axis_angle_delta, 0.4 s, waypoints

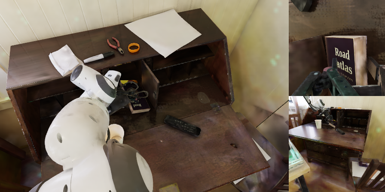R 663 204 51, 22 -50 -84, -37 75 -54, 54. Camera 197 69 837, 55 9 -83, 15 -99 0

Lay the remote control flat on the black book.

position: 0.0 1.7 -2.9; rotation: 0.78 -0.29 0.55 1.4; gripper: 6.8
